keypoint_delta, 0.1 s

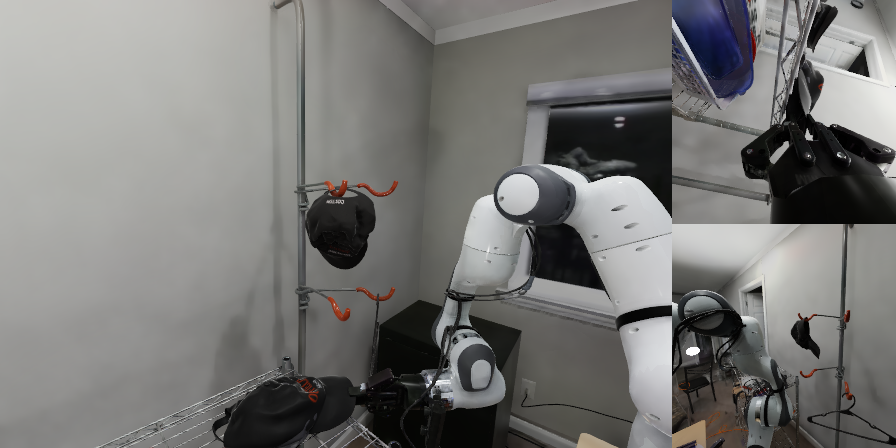R 52 514 678, -100 5 -8, -3 -97 -24, 24. Camera 537, 0 16 99, 100 -2 0

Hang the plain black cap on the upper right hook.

R496497498501506500500498498
